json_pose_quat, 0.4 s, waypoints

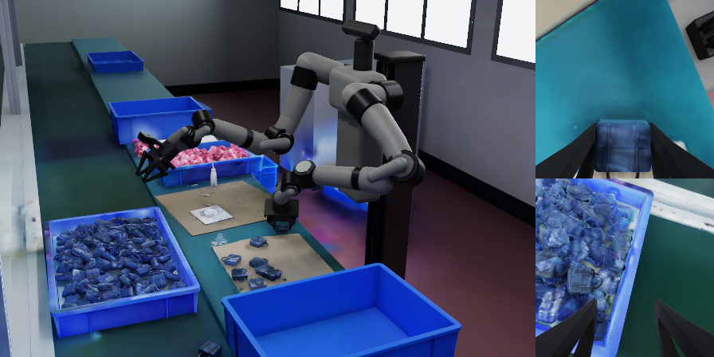R 658 -132 189, 77 8 -63, 24 -96 17, 46. L 273 69 45, -18 -38 -91, -91 41 1, 40. Camera 912 1700 841, -32 -88 -34, -94 34 0
{"right": {"position": [0.658, -0.132, 0.189], "rotation": [0.023, 0.890, 0.146, 0.431], "gripper": 0.046}, "left": {"position": [0.273, 0.069, 0.045], "rotation": [0.184, 0.532, -0.818, 0.114], "gripper": 0.040}}

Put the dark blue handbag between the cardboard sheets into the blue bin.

{"left": {"position": [0.314, 0.085, 0.117], "rotation": [0.178, 0.531, -0.821, 0.113], "gripper": 0.025}}
